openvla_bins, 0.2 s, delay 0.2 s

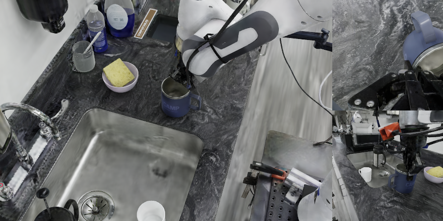R 61 -85 1130, -4 54 84, -76 53 -38, 6. Camera 942, 0 -61 -79

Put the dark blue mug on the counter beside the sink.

128 132 132 128 128 129 0
